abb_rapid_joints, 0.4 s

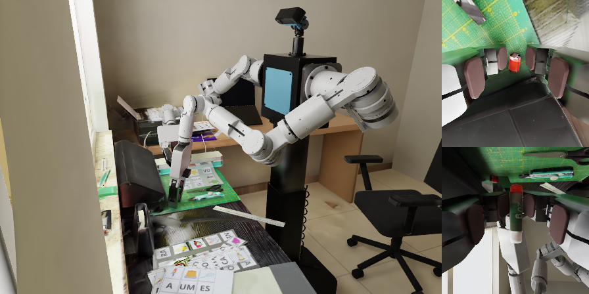R joints -68 37 59 -81 123 73 89, 472 -180 122, 6 90 -43, -100 7 3, 24. L joints -136 -114 157 -66 -27 96 137, 534 -34 20, 15 -9 -98, 53 85 0, 42. Camera 752 1148 711, -32 -88 -34, -94 34 0
T_ROB_R: MoveAbsJ [-67.5,37.2,58.7,-81.3,122.9,73.2,88.7], vmax, fine, tool0;
T_ROB_R: g_MoveTo 23.9;
T_ROB_L: MoveAbsJ [-135.7,-113.5,157.4,-66.2,-27.3,95.8,137.3], vmax, fine, tool0;
T_ROB_L: g_MoveTo 42.1;

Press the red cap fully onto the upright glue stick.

T_ROB_R: g_MoveTo 23.6;
T_ROB_L: MoveAbsJ [-137.9,-115.4,157.9,-60.6,-28.8,93.0,136.4], vmax, fine, tool0;
T_ROB_L: g_MoveTo 44.2;
